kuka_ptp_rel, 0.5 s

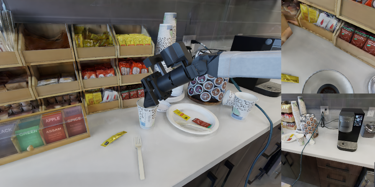R joints 27 143 133 -28 0 -1, 578 291 118, 70 36 -61, 46 -89 0, 57. Camera 180 538 400, 79 -40 -46, -44 -90 2

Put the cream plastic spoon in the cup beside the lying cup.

PTP_REL {A1 0.05, A2 0.08, A3 0.07, A4 0.05, A5 0.04, A6 0.02}
GRIP(54.3)
